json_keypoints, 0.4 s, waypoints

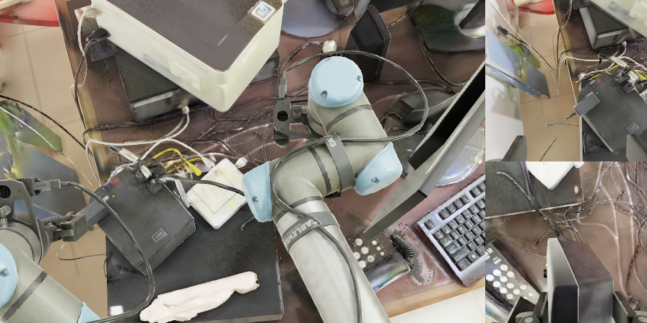R 490 -217 279, 5 -4 -100, 98 -18 5, 58. L 379 261 428, 47 -1 -88, -3 -100 0, 88. Camera 62 -8 1461, 34 -5 -94, -14 -99 0
{"right": {"points": [484.7, -212.0, 398.6, 451.8, -210.2, 276.7, 528.7, -223.9, 280.9]}, "left": {"points": [322.5, 262.4, 533.4, 377.9, 206.9, 427.9, 380.6, 314.4, 427.6]}}

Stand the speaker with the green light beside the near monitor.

{"right": {"points": [586.4, -211.5, 337.2, 568.4, -212.6, 215.9, 618.8, -210.1, 218.9]}}
